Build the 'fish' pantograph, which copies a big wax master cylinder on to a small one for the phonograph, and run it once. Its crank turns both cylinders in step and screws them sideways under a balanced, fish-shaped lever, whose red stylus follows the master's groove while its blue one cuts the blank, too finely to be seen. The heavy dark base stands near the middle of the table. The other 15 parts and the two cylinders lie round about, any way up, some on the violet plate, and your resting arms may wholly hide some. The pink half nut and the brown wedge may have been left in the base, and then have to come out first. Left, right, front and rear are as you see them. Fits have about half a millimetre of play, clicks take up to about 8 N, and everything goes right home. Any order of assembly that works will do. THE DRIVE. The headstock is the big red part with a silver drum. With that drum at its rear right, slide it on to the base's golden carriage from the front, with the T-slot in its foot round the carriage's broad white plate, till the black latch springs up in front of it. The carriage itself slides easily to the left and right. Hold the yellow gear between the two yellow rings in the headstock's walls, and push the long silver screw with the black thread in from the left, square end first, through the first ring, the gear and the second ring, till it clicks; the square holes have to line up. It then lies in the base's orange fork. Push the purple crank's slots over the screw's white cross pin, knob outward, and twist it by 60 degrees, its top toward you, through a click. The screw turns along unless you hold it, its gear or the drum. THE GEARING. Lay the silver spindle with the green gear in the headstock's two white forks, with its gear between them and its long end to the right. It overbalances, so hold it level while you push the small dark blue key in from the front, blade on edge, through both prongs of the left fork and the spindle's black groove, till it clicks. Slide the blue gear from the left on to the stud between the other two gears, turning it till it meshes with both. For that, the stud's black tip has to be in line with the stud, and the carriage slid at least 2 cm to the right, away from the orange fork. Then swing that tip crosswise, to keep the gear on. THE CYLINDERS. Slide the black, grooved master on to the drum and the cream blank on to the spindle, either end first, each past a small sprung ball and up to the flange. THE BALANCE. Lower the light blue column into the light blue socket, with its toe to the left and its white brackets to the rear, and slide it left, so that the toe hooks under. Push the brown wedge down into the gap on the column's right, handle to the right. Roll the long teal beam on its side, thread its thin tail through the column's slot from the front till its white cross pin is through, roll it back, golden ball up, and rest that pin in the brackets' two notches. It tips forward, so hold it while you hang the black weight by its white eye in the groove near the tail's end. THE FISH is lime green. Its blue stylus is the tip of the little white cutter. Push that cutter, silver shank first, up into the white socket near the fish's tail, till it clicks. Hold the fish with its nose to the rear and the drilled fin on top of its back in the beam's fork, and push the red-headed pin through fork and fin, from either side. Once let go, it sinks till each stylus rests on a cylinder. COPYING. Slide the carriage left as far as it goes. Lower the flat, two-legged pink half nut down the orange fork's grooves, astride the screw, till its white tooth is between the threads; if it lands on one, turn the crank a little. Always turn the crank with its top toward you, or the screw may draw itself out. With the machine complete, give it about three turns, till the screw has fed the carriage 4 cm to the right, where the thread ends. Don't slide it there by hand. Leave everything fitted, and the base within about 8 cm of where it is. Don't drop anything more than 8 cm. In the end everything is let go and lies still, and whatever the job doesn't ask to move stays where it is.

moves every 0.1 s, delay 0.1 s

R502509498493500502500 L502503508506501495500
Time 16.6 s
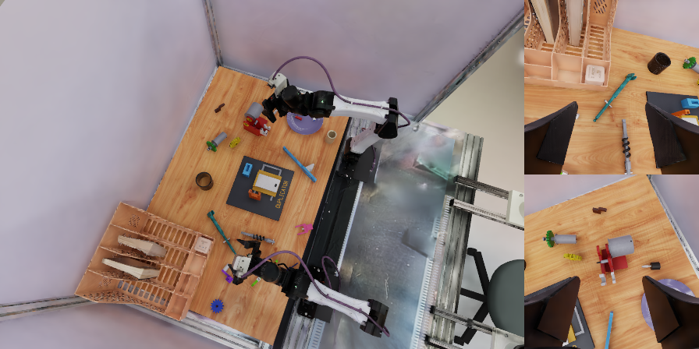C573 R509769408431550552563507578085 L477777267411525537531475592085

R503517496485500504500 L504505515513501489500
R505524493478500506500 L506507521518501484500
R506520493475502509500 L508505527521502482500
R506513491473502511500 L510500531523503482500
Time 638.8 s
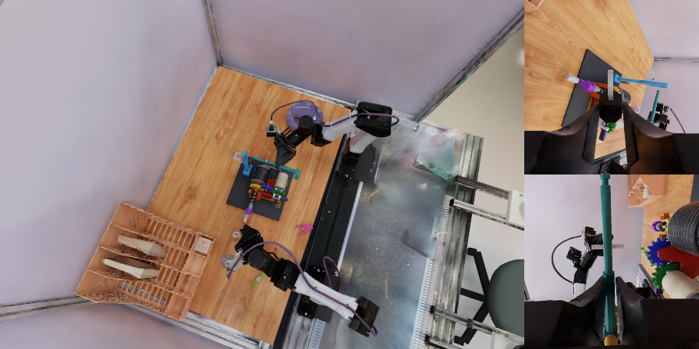C573 R515785349423499436501600498014 L486782287435548558490418557026

L497497500
hold
L500502499
L500503498
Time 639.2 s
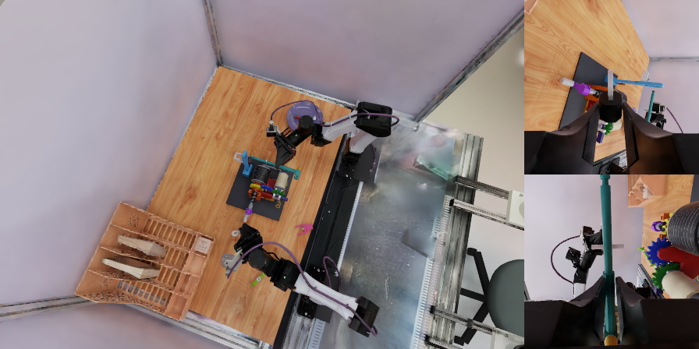C573 R515785349423499436501600498014 L485780288433545559493417556026

L500503498
L500503499
L501502499
L501502500
L501502500
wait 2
R497501500501499500490
R494502499503498500490
R492502499503497499490
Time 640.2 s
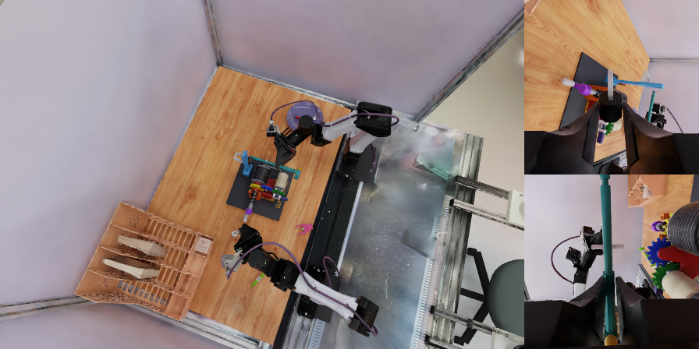C573 R515785350423499436501600498014 L485781288433546559493417556026

R491506500503497498490 L500502499
R492512501502498496490
R495514500501498495490
R497513500501499496490
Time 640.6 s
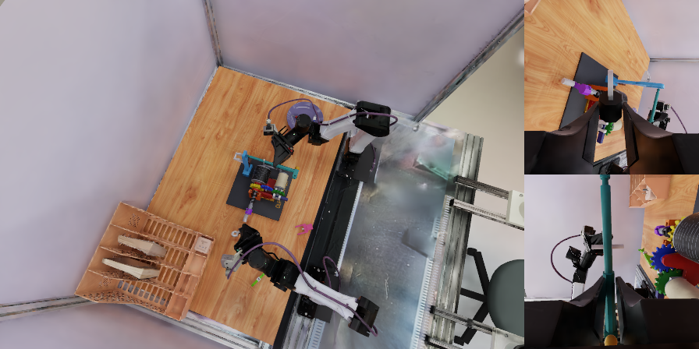C573 R513783349424499434498600500014 L485781288433546559492417556026

R498509500501499497490
R498508500
R498508500500499497490
R498508500500499497490
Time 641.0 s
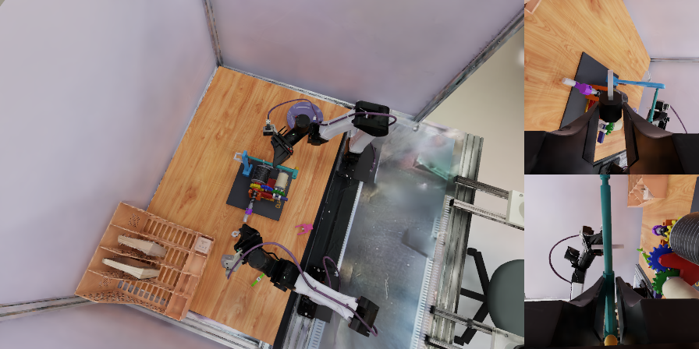C573 R513784349425499434499600501014 L485781288433546559492418556026

R498507500500500497490
R499505500
hold
hold
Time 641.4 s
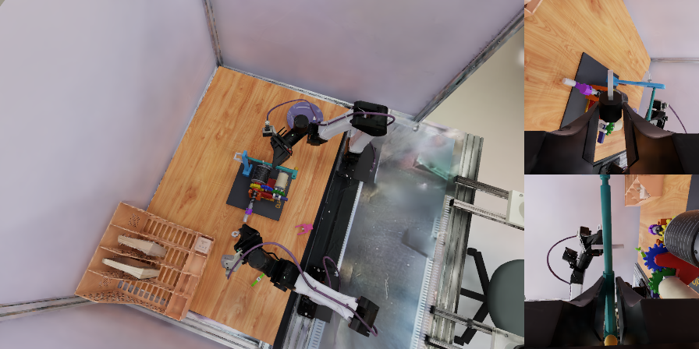C573 R513786349425501434501600501014 L485781287433546558492418556026

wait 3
R498499501
R497500501
R496500501
R495501501
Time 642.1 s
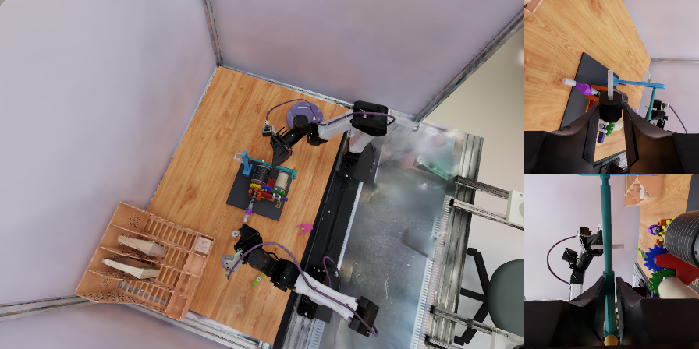C573 R512786349425501434501600501014 L485781287433546558492418556026

R494501502
R494500502
R493500503
R493500503
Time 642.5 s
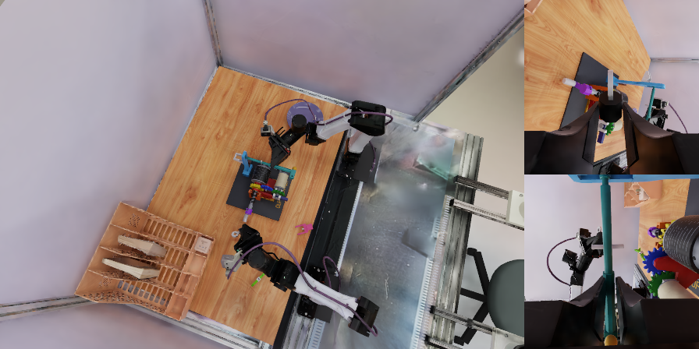C573 R511786350425502434502600501014 L485781287433546558492418556026

R493500503
R494500503
R494500504
R494501504
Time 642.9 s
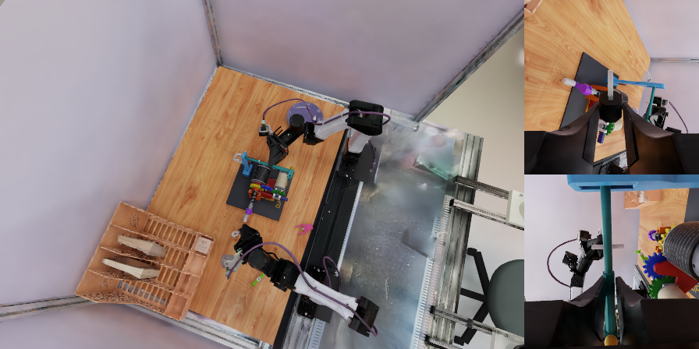C573 R508786350425502434502600501014 L485781287433546558492418556026

R495501504
R497501503
R499500503
R500500502
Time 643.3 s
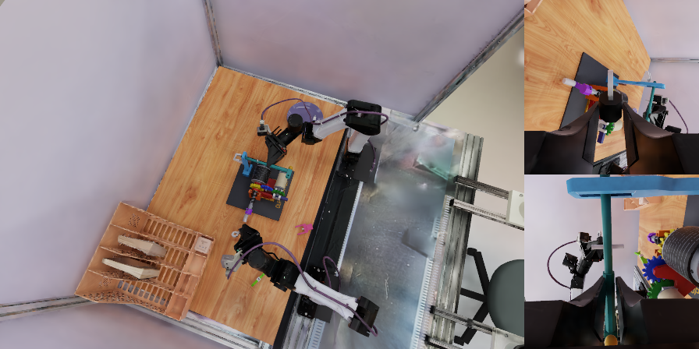C573 R507786350425502434502600501014 L485781287433546558492418556026

R500500502
R500500502
R500500502
R500500502
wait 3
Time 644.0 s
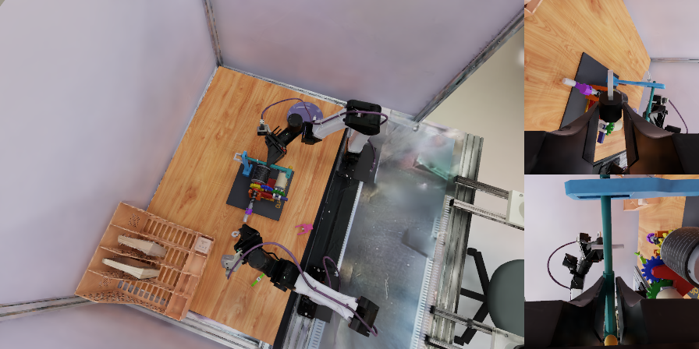C573 R507787351425502434502600501014 L485781287433546558492418556026

hold
hold
hold
hold
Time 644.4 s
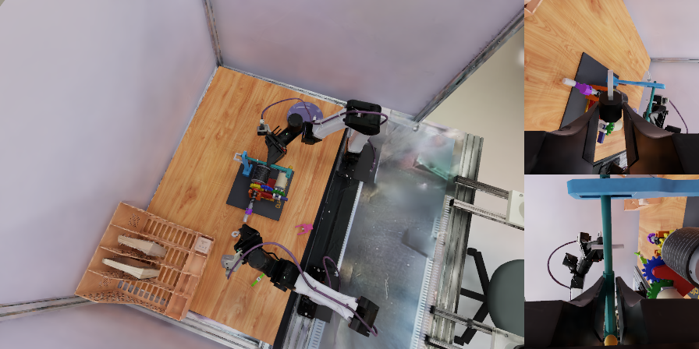C573 R507786351425502434501600501014 L485781287433546558492418556026

hold
R494500502
R488500504501501499490
R484500505
R483500505
R485503505
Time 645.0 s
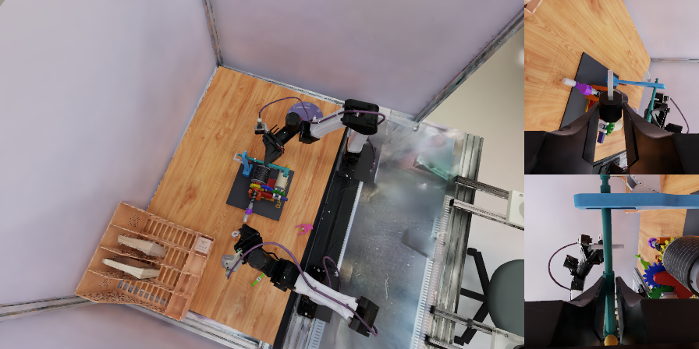C573 R504785352425501434500600501014 L485781287433546558492418556026

R487505505
R489505504
R490504503
R491504503
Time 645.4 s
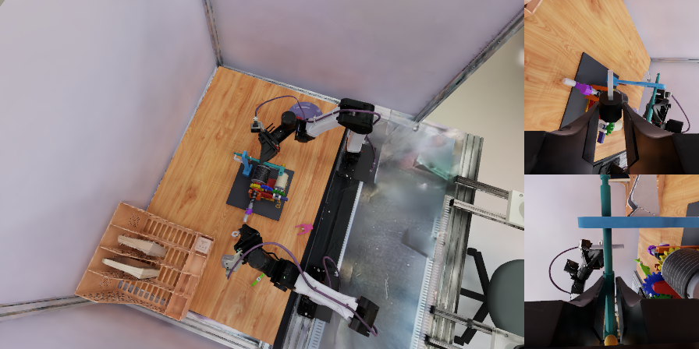C573 R500785353424501435500600502014 L485781287433546558492418556026

R491504503
R492504503
R495504501
R498504500
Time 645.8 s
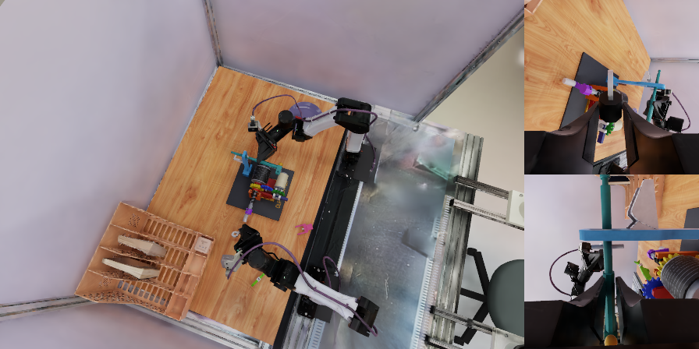C573 R497785354424501435500600502014 L485781287433546558492418556026

R499504500
R499504500
R499504500
R500504500
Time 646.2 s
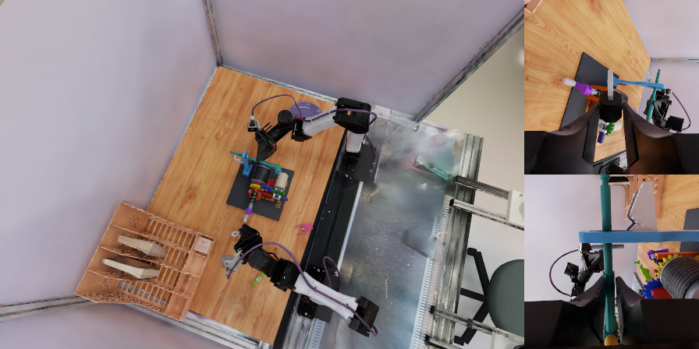C573 R497785354424501435500600502014 L485781287433546558492418556026

R500503500
hold
hold
hold
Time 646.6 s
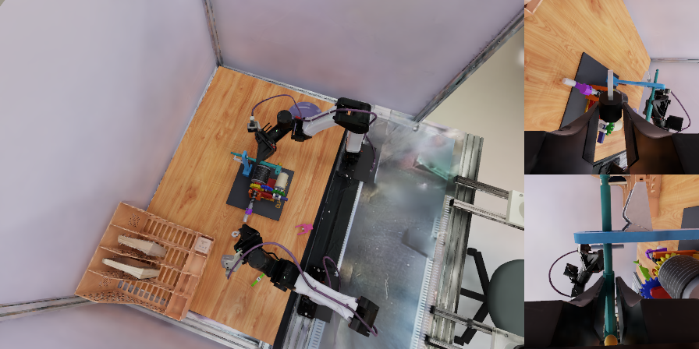C573 R497786354424503435502600502014 L485781287433546558492418556026

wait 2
R498499500499500501490
R497500501498500501490
R495499502496500502490
R495497502496499503490
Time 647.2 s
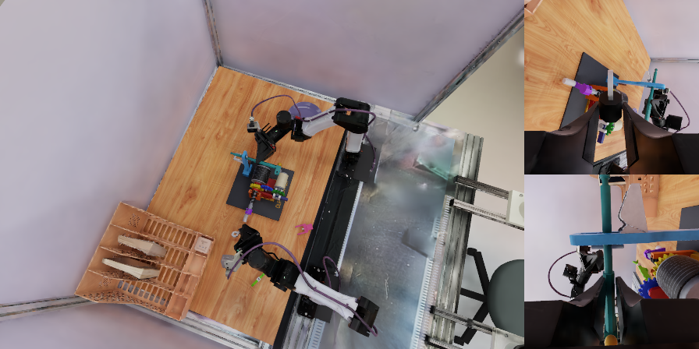C573 R496788354424503435503600501014 L485781287433546558492418556026

R494493502496499504490
R494490502497500504490
R493490503498501504490
R491490503499502503490
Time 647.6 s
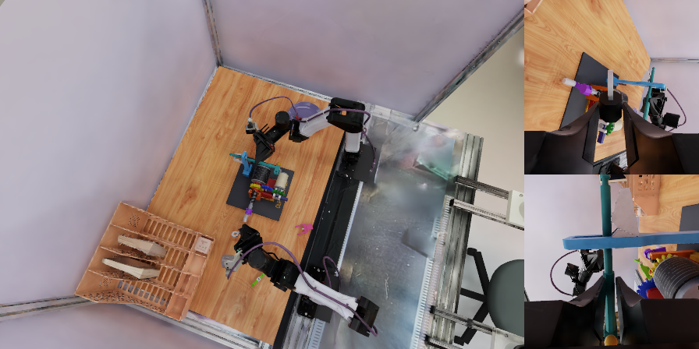C573 R496789355426502433504600498014 L485781287433546558492418556026

R489490504500502504490
R487490505500503504490
R485490505500504504490
R483490506500505504490
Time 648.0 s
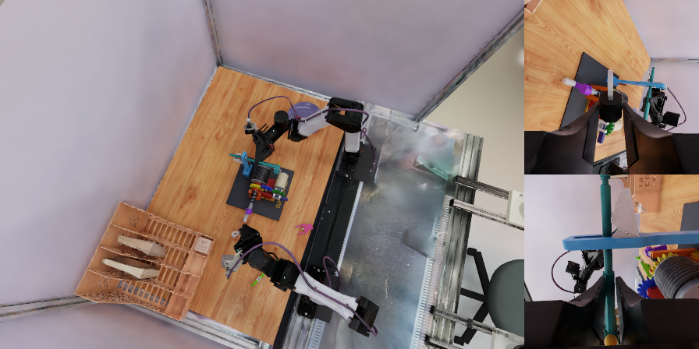C573 R496789355428501430504600498014 L485781287433546558492418556026

R483490506500506504490
R483490507500507503490
R484489507500508503490
R484490508500509503490
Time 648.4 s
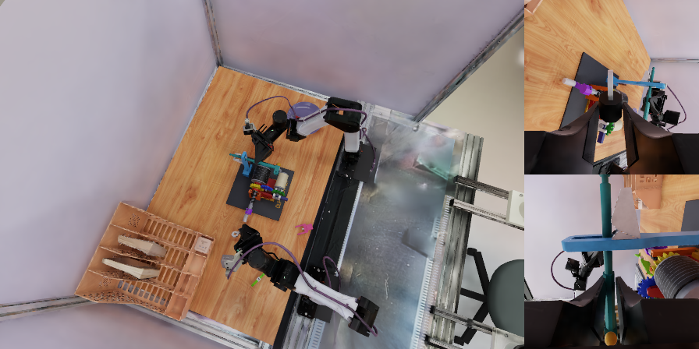C573 R495789354430501428504600498014 L485781287433546558492418556026

R484490508500509504490
R484490508500509504490
R484490508500509504490
R484490508500509504490
R484490508500509504490
R484490508500509504490
R484490508500509504490
R484490508500509504490
R484490508500509504490
R484490508500509504490
R484490508500509504490
R489492506500507503490
R495495503501504502490
R500497502501502501490
R503499500502501500490
R504500499
R505497499
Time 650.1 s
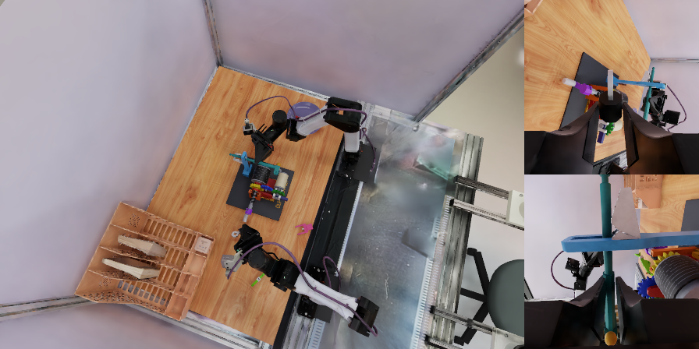C573 R495789354431501428504600498014 L485781287433546558492418556026

R506494498500501501490
R506491498
R507489497500501502490
R506489498
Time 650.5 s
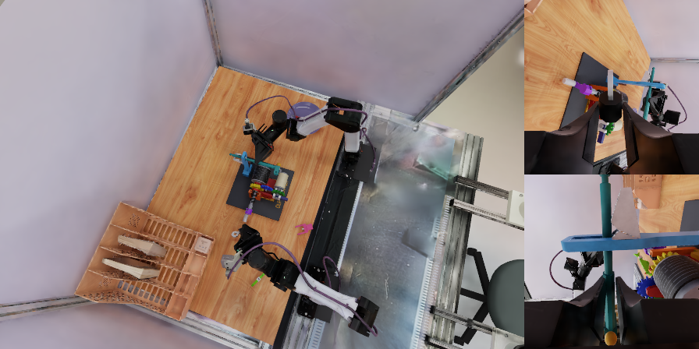C573 R496789354431502428504600499014 L485781287433546558492418556026

R504489498
R503492498
R502493499
R502493499
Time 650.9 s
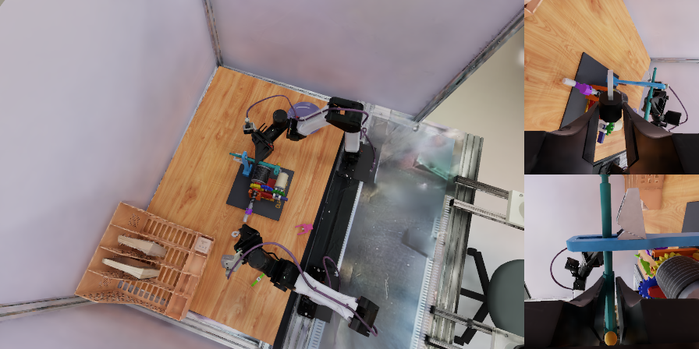C573 R495788354430501428502600499014 L485781287433546558492418556026

R502493498
R502494498
R502494499
R502494498
R502494498
R502495498
R502496498
R502499499
R501502499
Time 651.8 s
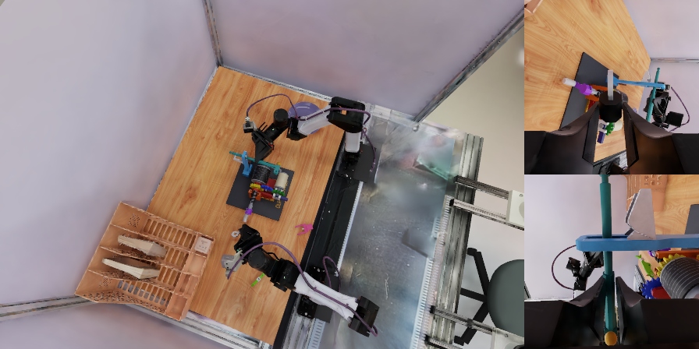C573 R495786354430500429501600499014 L485781287433546558492418556026

R501503500
R501503499
R501503500
R501502500
R501503500
R501503500
R501502499
R501503500
R503501499
R505499500500500500490
R507501499498500501490
R508501498497500502490
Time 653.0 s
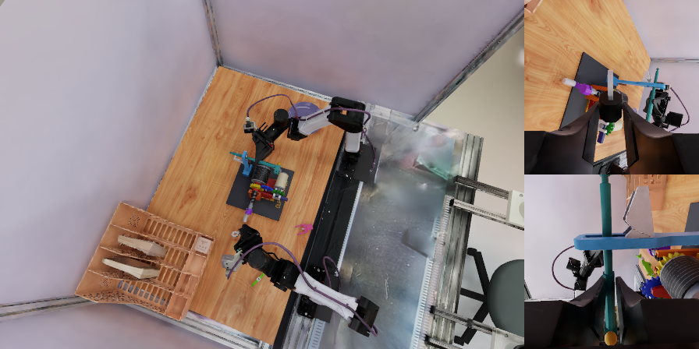C573 R496786354430500429502600499014 L485781287433546558492418556026

R504500498498500502490
R500498500499500503490
R496497501500500503490
R495498502500500503490
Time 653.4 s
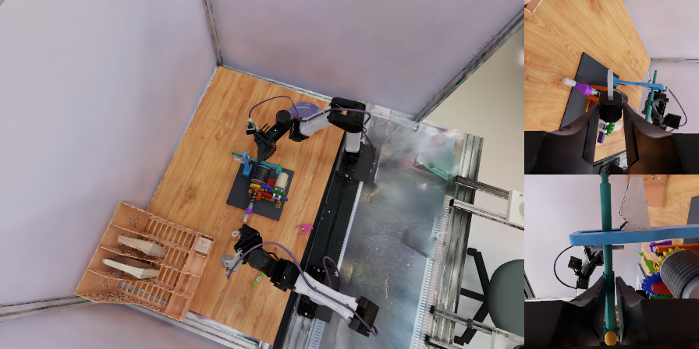C573 R498787354430499429503600496014 L485781287433546558492418556026

R495498501
R495498501
R495499501
R495499501
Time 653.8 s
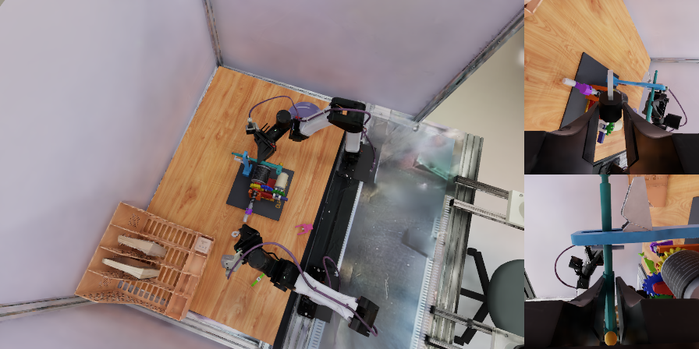C573 R498786354430499429503600496014 L485781287433546558492418556026

R495499501
R495499501
R496498500
R498497500
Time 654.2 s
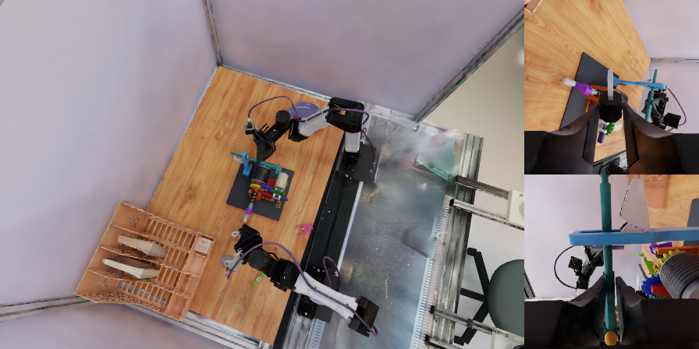C573 R497787354430498429502600496014 L485781287433546558492418556026

R500498500
hold
hold
hold
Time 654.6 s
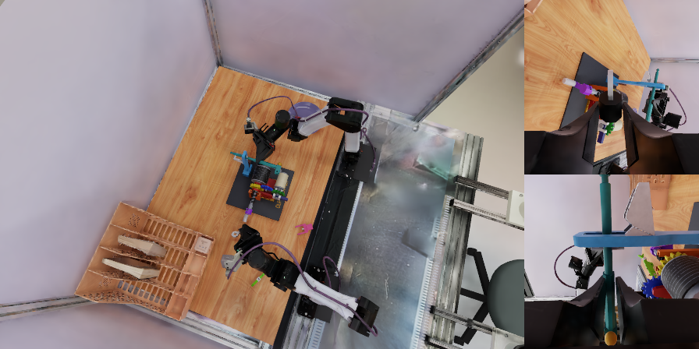C573 R496786354430497429500600496014 L485781287433546558492418556026

R499500500
R497500501502500499490
R496500501503500499490
R495502502503500498490
R496503501503500498490
R497503500502500498490
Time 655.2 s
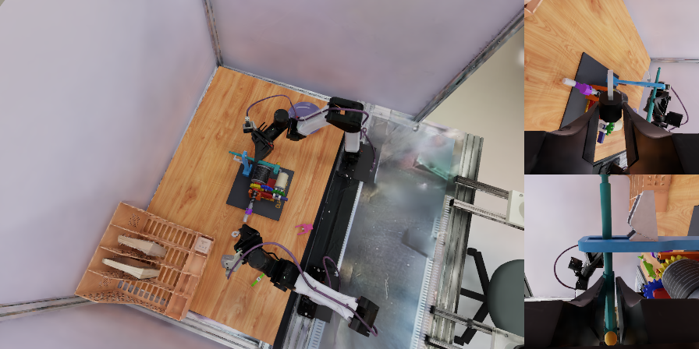C573 R495785354430498429500600498014 L485781287433546558492418556026

R497503501
R497502502
R496503503
R496505503
